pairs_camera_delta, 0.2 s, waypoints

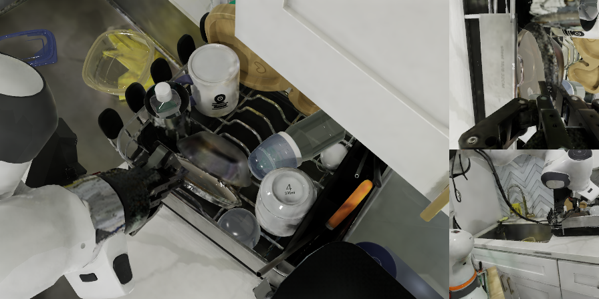R -65 37 668, 43 -17 89, 44 -82 -37, 13. Camera 780, 0 -46 -89

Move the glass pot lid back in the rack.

position x=+4 y=+4 z=+0 rotation rx=-0.6 ry=+0.1 rz=+0.5 grip=-13
